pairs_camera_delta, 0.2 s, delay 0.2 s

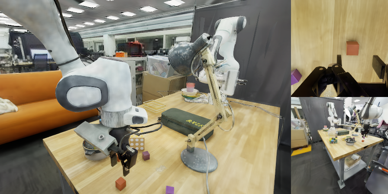R -84 231 470, -2 95 30, -77 -20 61, 55. Camera 440, 1 -96 -29

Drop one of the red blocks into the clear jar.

position x=-1 y=+45 z=+14 grip=-1
